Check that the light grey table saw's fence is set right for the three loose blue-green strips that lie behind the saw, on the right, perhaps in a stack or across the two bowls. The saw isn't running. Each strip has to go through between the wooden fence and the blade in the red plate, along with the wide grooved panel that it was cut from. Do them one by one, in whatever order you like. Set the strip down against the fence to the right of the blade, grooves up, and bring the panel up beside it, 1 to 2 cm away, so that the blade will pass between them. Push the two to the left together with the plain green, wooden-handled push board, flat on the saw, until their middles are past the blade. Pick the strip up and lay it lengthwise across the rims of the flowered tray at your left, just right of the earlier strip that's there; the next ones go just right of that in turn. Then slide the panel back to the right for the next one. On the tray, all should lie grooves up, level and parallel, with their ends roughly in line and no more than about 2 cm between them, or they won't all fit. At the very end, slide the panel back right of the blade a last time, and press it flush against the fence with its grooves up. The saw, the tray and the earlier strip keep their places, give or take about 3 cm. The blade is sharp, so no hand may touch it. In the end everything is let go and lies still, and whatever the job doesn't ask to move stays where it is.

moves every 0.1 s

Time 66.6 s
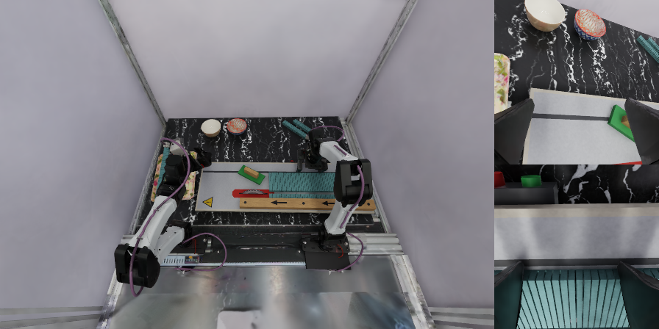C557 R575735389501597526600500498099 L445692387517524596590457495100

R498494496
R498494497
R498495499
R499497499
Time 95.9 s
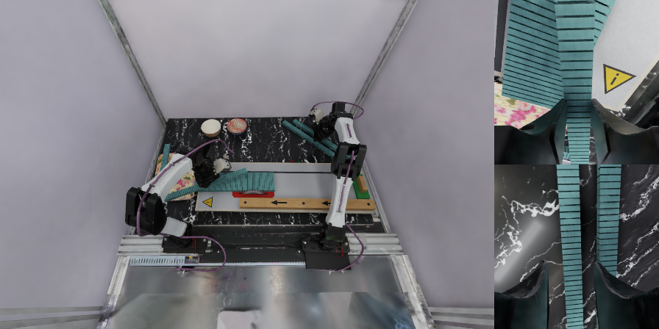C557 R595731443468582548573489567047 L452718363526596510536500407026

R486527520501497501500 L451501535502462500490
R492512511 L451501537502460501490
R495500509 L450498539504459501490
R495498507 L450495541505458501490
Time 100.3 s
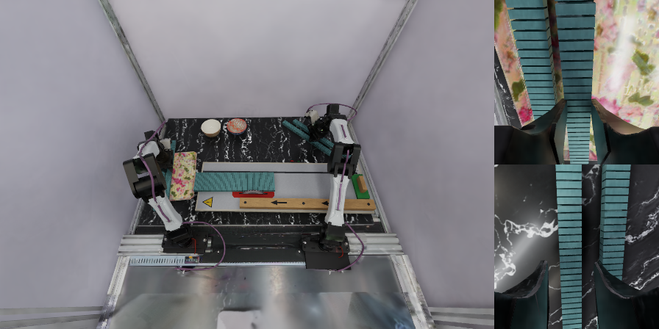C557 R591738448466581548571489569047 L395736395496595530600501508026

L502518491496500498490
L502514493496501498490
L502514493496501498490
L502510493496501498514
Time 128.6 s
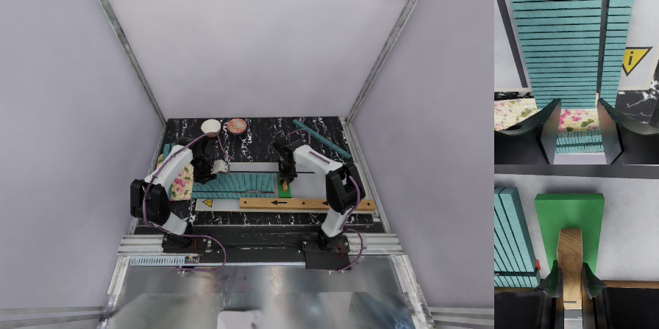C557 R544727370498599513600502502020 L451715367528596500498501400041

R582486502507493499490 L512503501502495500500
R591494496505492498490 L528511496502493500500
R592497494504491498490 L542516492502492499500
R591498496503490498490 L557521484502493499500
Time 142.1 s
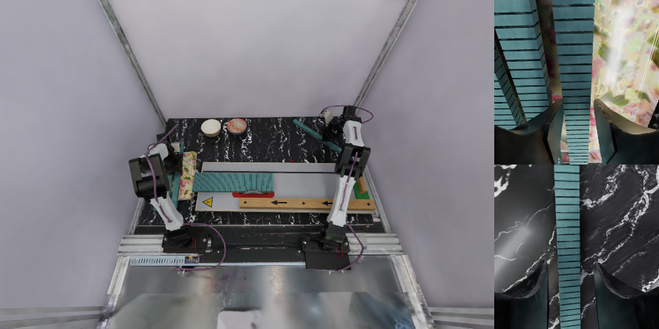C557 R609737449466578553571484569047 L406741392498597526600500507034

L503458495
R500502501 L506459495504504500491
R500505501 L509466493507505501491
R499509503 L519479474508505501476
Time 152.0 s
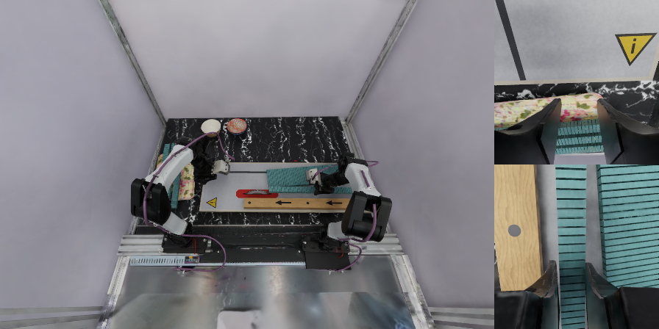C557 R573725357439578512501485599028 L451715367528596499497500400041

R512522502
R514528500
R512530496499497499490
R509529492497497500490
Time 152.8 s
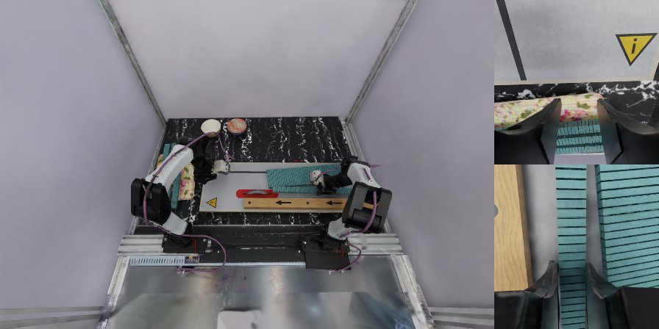C557 R579731360439578514503484599033 L451715367528596499497500400041

R500499485491501496506
R500493483488502493500
R500489492488502491492
R499487502490502490493
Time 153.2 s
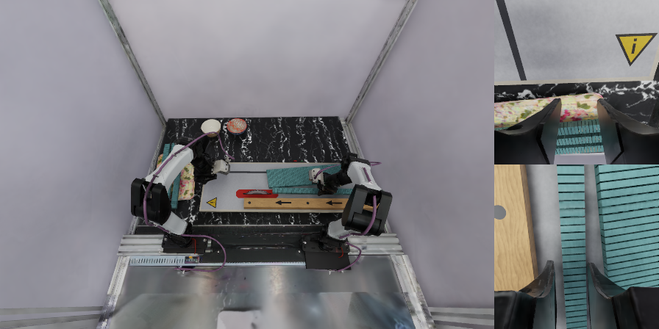C557 R579728359441580513505487599033 L451715367528596499497500400041

R495493514494500493474
R491501521497500496479
R493517515497499497477
R496528510497499497494
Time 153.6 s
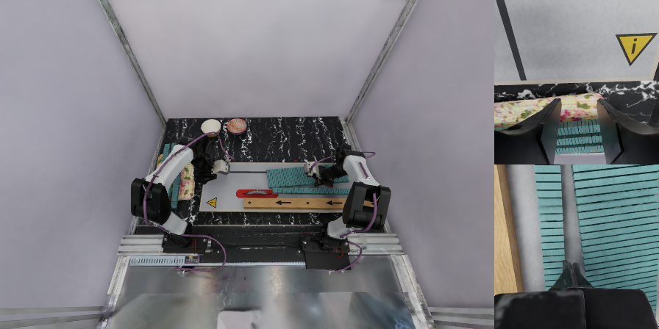C557 R575725365444582512503488599002 L451715367528596499497500400041

R500532503497499497500
R501536495496498497500
R500528488495498497500
R500518485495498497500
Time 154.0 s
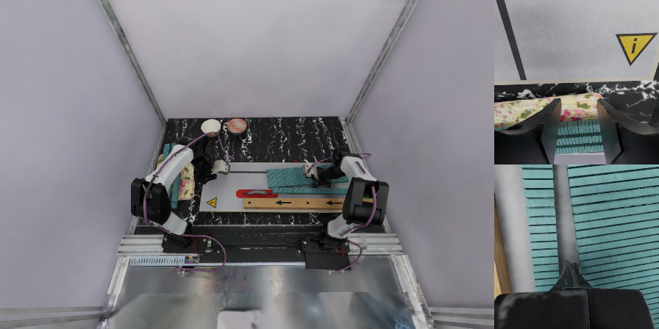C557 R575731367444582512504488599000 L451715367528596499497500400041

R500512482496497497500
R500511477496497497500
R500511471495497497500
R500511469495497497500
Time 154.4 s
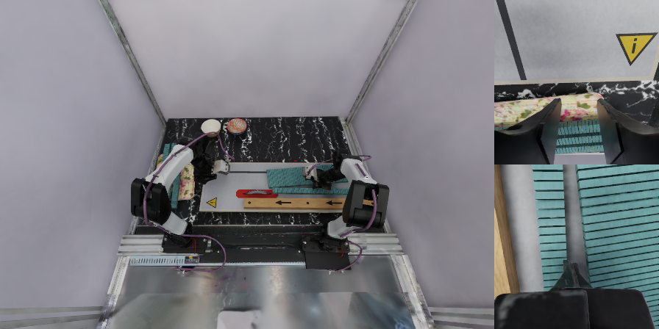C557 R574731364444582512503488599000 L451715367528596499497500400041

R500511467495497497500
R500512465494497497500
R501512470494498497500
R503512476495499497500
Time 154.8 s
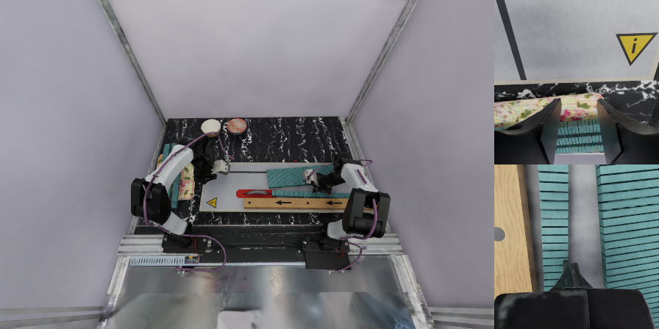C557 R574730359444582512503487599000 L451715367528596499497500400041

R503511485493499498500
R502511491491499498500
R502503495490500498500
R502494498490500498500
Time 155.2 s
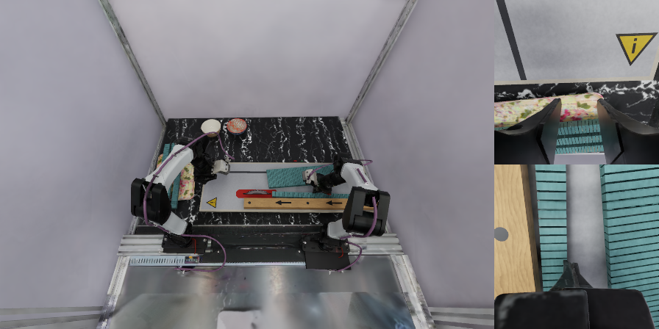C557 R574730359443582510503491600000 L451715367528596499497500400041

R506482508493506496514
R508477514495510495506
R506485524492525494514
R503494532489538495506
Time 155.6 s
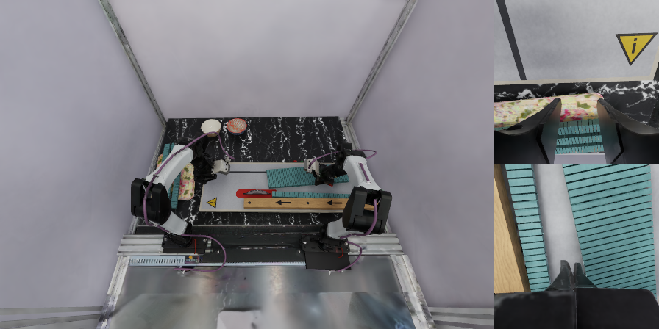C557 R575721366447583516516491598010 L451715367528596499497500400041

R498505539486551495526
R498509547486559495518
R498510550487562493531
R499509552488563492519
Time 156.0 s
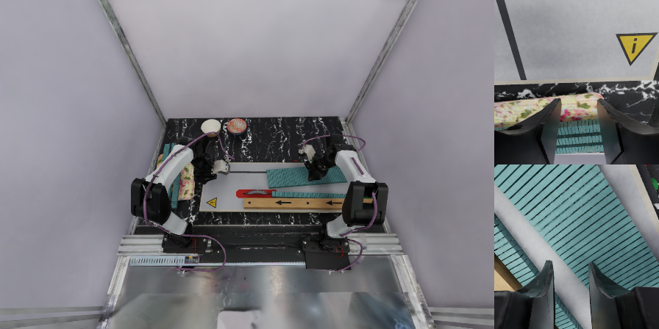C557 R572722375457587524553503584036 L451715367528596499497500400041

R500509548487563491532
R501510543486563490519
R500510542487562490532
R500511542488560489519
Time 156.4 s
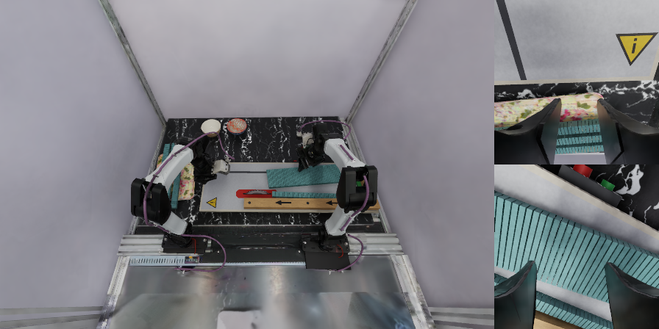C557 R569723390480594529592508538078 L451715367528596499497500400041

R499511542491551490526
R499511541494543491513
R501521530497528492511
R503530520500516493500
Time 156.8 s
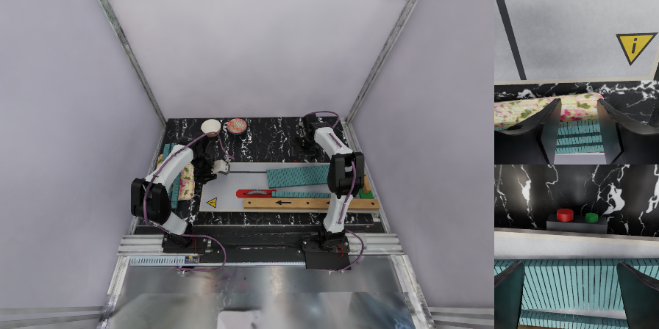C557 R566725402493596528600506504098 L451715367528596499497500400041

R505532505500507493500
R506530500500502494500
R506525497499500494500
R505519499500500494500
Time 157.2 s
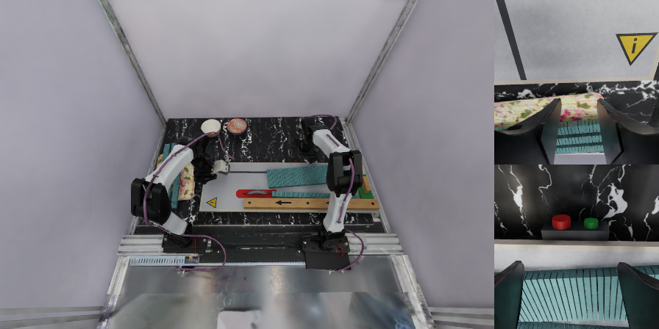C557 R566730402495596526600506498099 L451715367528596499497500400041

R505515501500500494500
R505515500500500494500
R505515499499500494500
R505515499499500494500
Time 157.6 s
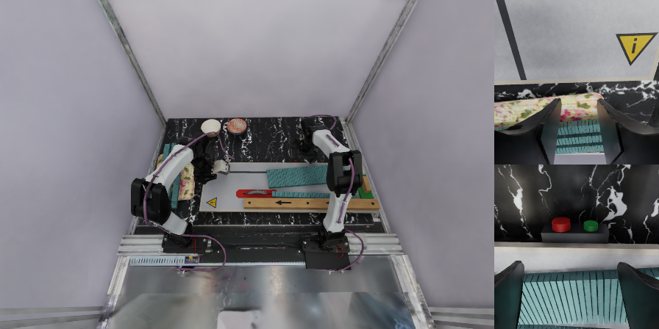C557 R566730403495596528600505498099 L451715367528596499497500400041

R505514498499500494500
R504510499499500495500
R503505500
R502500502
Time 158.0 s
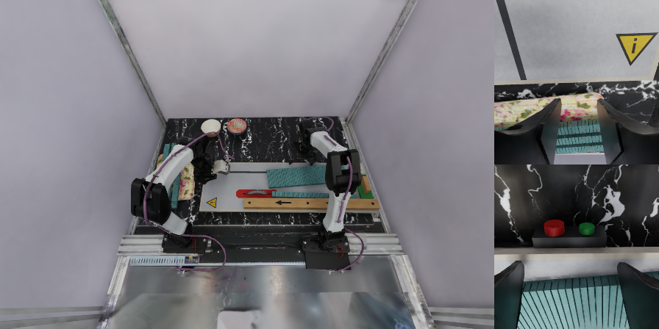C557 R567734402500597526600500498099 L451715367528596499497500400041

R501498501
hold
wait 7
R500488496499500501500
R501478492498500501500
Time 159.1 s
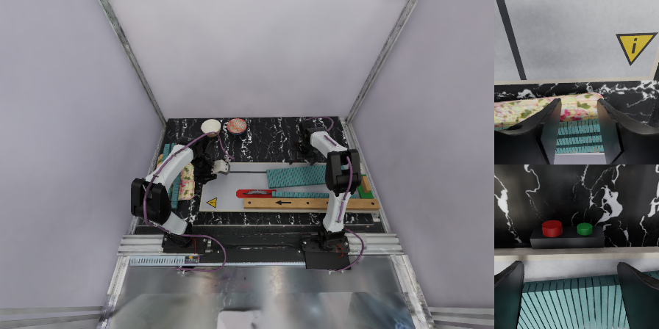C557 R567734401501597525600499498099 L451715367527596499497500400041

R501464494
R501451499
R501454497504499501500
R502464491506499502500
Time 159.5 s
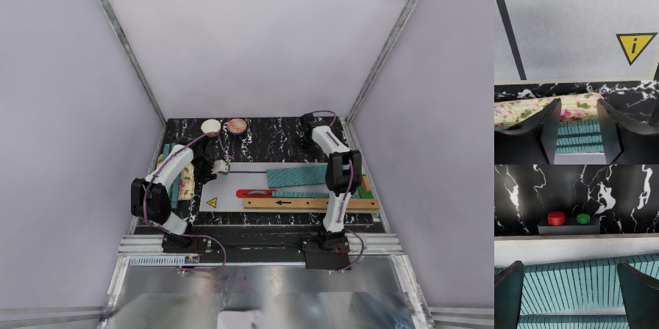C557 R567724402501596526600499498099 L451715367527596499497500400041

R505479466504499502500
R508489448503499501500
R510496428500499501500
R511496421
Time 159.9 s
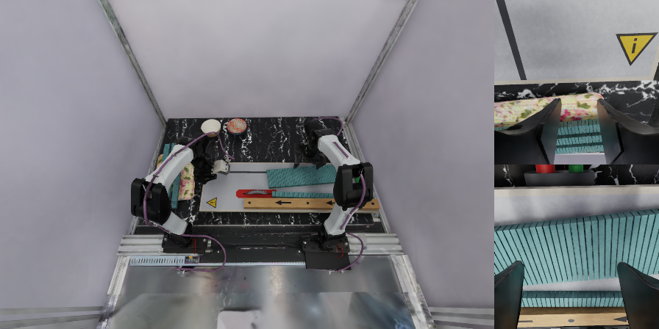C557 R569722388501597526600499498099 L451715367527596499497500400041

R510497430503499501500
R508499441504499501500
R505508464504499501500
R503519478503499501500
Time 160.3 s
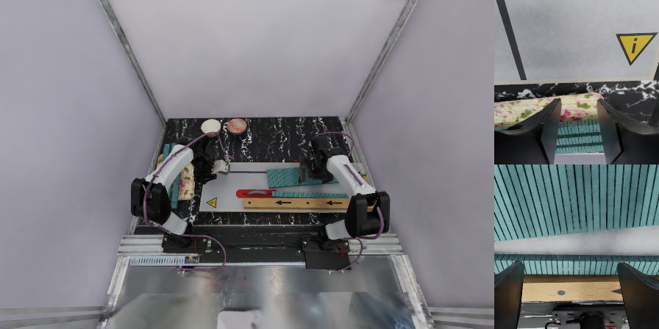C557 R572721366501596529600500498099 L451715367527596499497500400041

R502527486500499501500
R501528489497499501500
R501518495
R500509500
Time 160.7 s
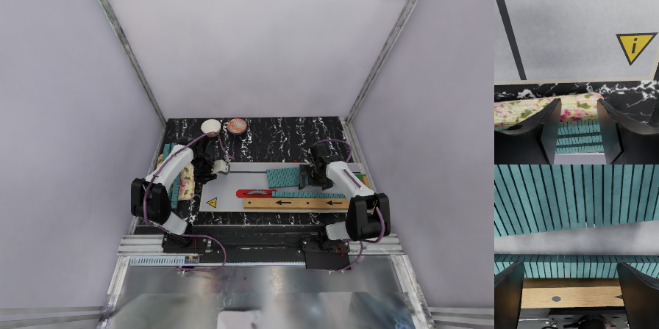C557 R573727362501596527600499498099 L451715367527596499497500400041

R500505502
R500505500
R500505499
R500505499
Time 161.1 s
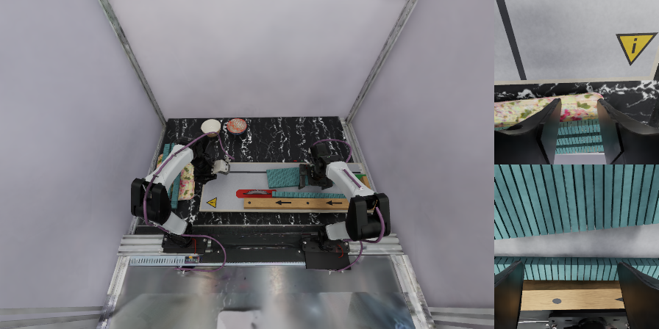C557 R572727363501596527600499498099 L451715367527596499497500400041

R500505499
R501504499
R501502499
hold
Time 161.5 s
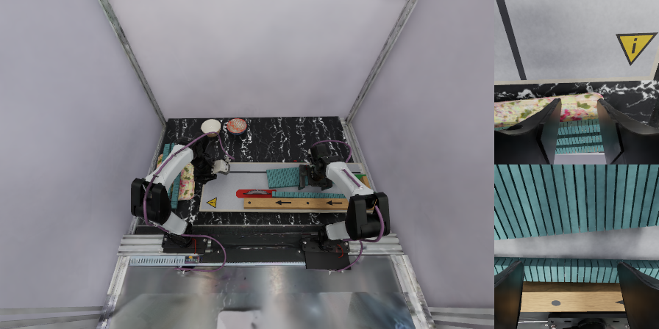C557 R572729363500596527600500499099 L451715367527596499497500400041

hold
hold
R500505502502501500500
R500510504503501500500
R500513498
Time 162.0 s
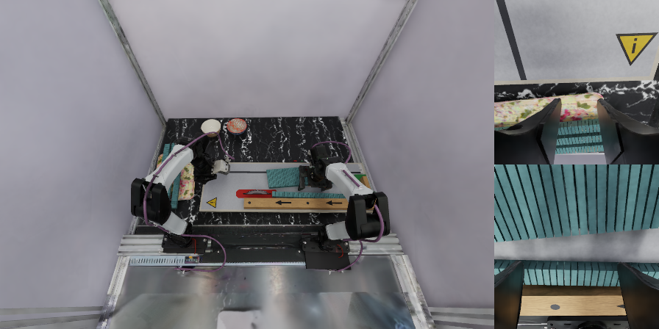C557 R572730362500596527600500499099 L451715367527596499497500400041

R499512494502501500500
R499507487500501500500
R499502482499501499500
R499498482
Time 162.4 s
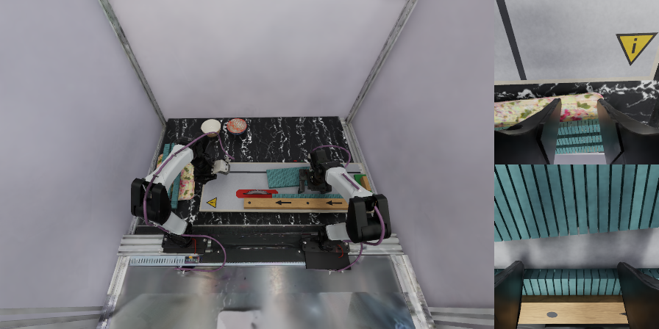C557 R573734360500596528600501499099 L451715367527596499497500400041

R500499479
R500500482497501499500
R499502485496500499500
R499502489496500499500
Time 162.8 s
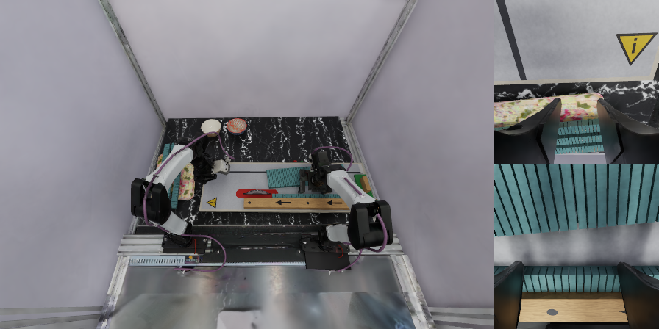C557 R573733360499595532600501499099 L451715367527596499497500400041

R499502491496500499500
R500500494496500499500
R501498498497500498500
R501492500496500498500
R502486501496500498500
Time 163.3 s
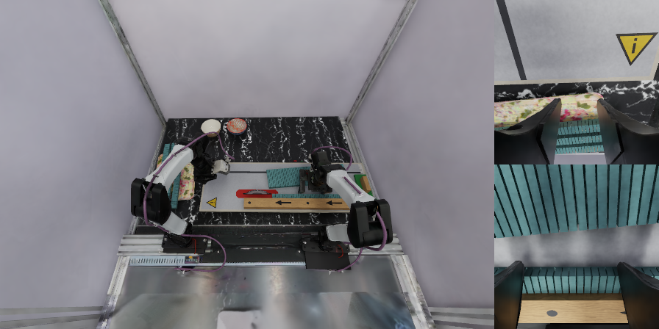C557 R573733360499595531600501499099 L451715367527596499497500400041

R501474507497500499500
R499465513
R496468531501500499500
R494477544502500500500
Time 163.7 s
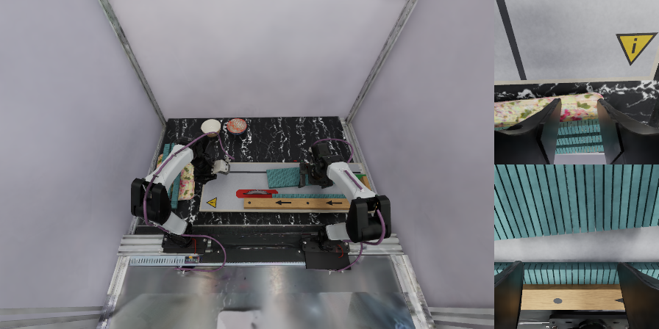C557 R572726364499595530600501499099 L451715367527596499497500400041

R492490557498500499500
R490497565496500499500
R489496573497500499500
R489496574498500500500
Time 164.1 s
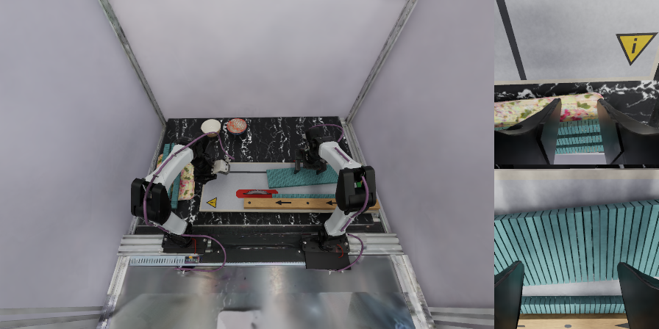C557 R569727386500597526600500499099 L451715367527596499497500400041

R490494565501500500500
R491493558504500500500
R493505534503500500500
R495515518
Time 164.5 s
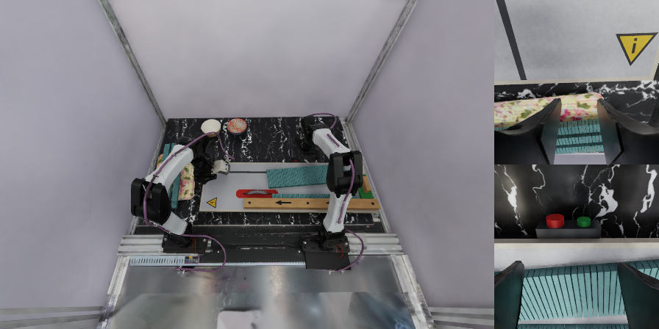C557 R567729403500596527600501499099 L451715367527596499497500400041

R497517504
R497517497500500499500
R497511496
R497504500
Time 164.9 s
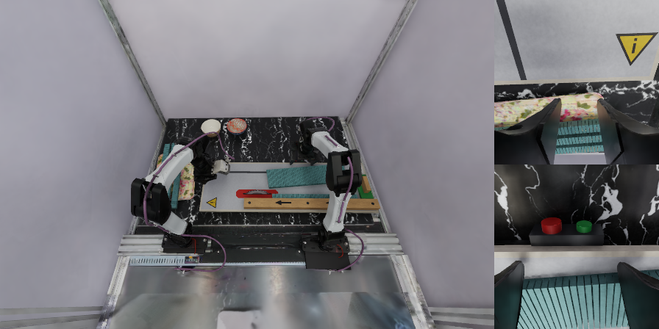C557 R567734401500597526600501499099 L451715367527596499497500400041

R497499503
R497498503
R497499502
R497498501
R498499501
R498499501
R498499501
R498499501
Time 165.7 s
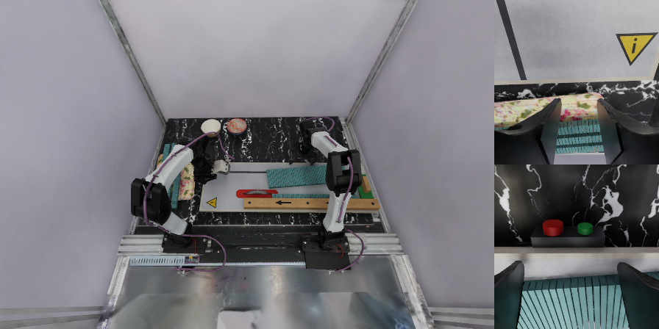C557 R567734402499596527600501499099 L451715367527596499497500400041

hold
hold
R502499501
R502499501
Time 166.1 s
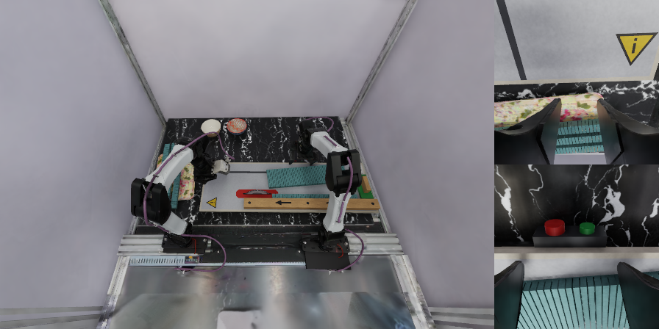C557 R567734402500596527600500499099 L451715367527596499497500400041

R501499501
hold
R500497497501500500500
R500496493502500501500
R502496486
R504496480
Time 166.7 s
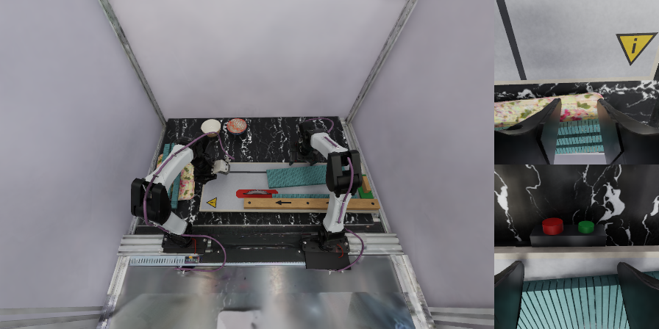C557 R567735401500596527600500499099 L451715367527596499497500400041

R507493478502499501500
R510494480
R512495480
R514496480
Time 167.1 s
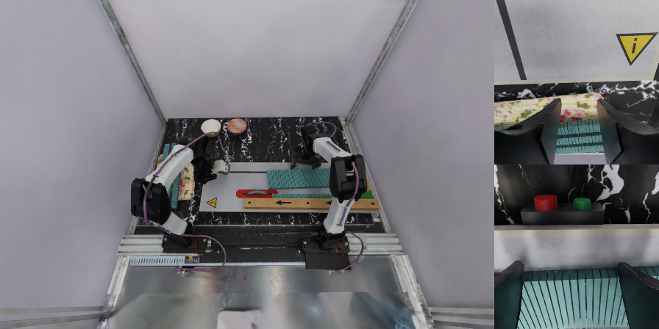C557 R569734394500596528600500499099 L451715367527596499497500400041

R514497481500499500500
R511499482499499500500
R506499488
R504499491
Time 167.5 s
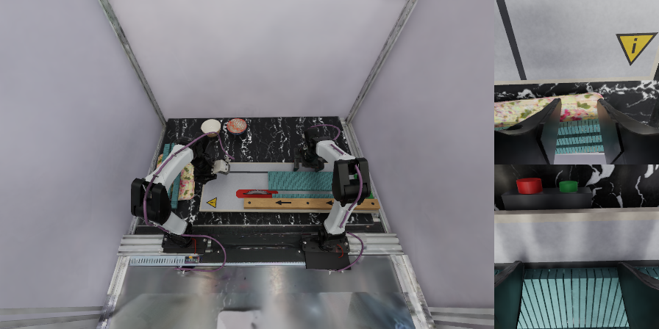C557 R571734390501596527600500498099 L451715367527596499497500400041

R504498493
R504497494
R504497494
R504497494
R503498494
R502498496
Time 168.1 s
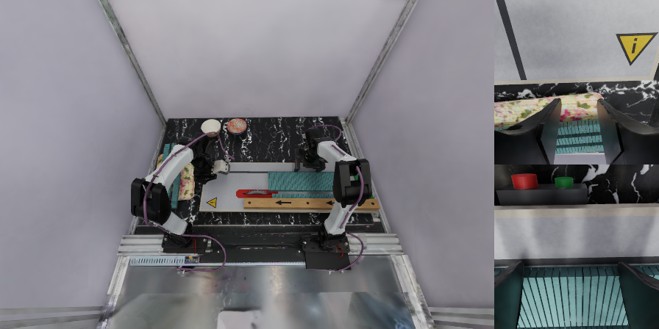C557 R572734390501596528600499498099 L451715367527596499497500400041

R500500497
hold
R499501498
R499501498
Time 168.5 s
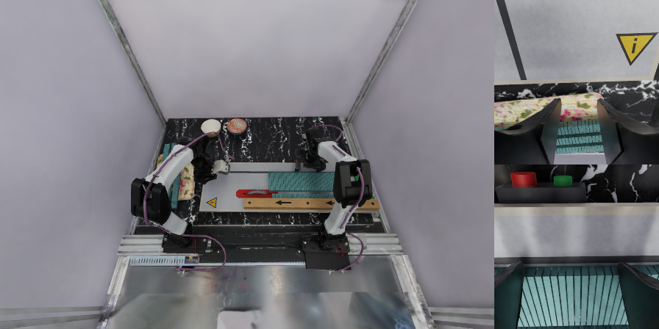C557 R572734389501596528600499499099 L451715367527596499497500400041

R499501498
hold
R500495509504500500500 L506501506501489500500
R501490519508500500500 L513502512502478499500
R501484517508500500500 L528501517503462498491
R502479515507500500500 L542500521504452496491
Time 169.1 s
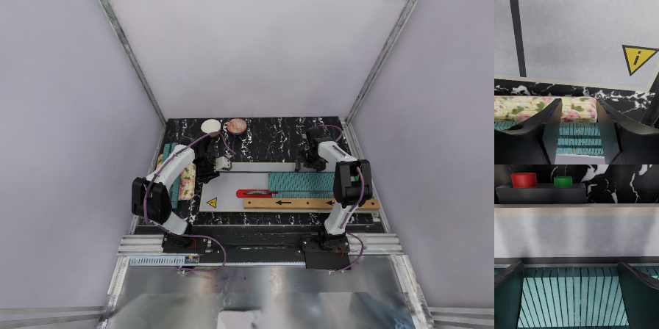C557 R573733390501596528600500499099 L454716369527596504516500401036

R502465511505499500500 L554499521504444494483
R502454509504498500500 L559498523505439493489
R510457503503496500500 L560498523505436492484
R519467495501495500500 L560499523505435492490
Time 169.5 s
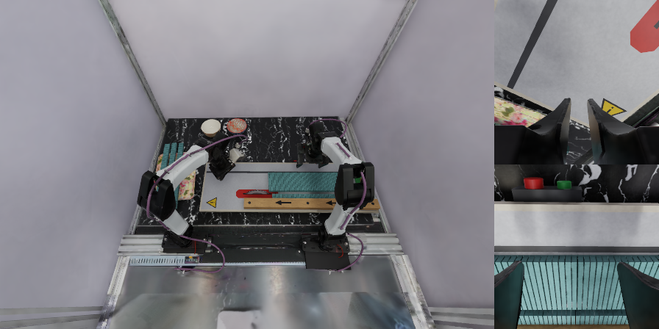C557 R573725391500595531600500501099 L468717372523596516556500417020

R538481483498494500491 L559501519505435494488
R552488477496493500491 L559503516505436495494
R565491475495493500485 L566508512505440496489
R571494472494493500491 L572513509505443496494
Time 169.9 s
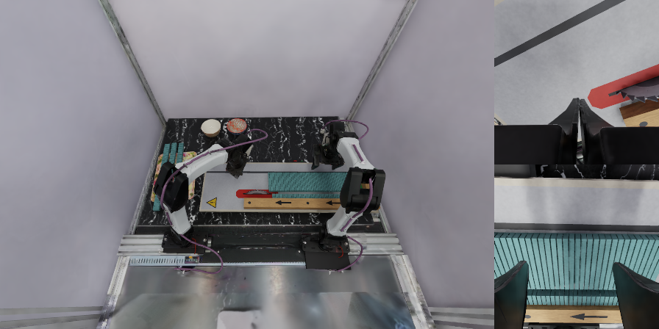C557 R592720384499596527600501501086 L489720375511595528593500463001

R572497468492492500485 L575518505505452497500
R572496467492492501491 L573521500504461498500
R573494469493493501486 L561522500505473498500
R574493473494494500492 L550521502506482497500
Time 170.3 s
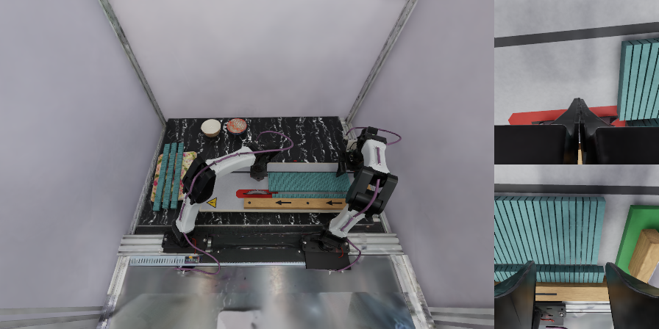C557 R613719374499598520600501501073 L511727375504595531600499491000

R568496479496495499488 L528521501504490499500
R562497485497496499494 L515521500503495501500
R546508495500497498490 L506511501503497501500
R535517503501498498494 L504502502504498501500
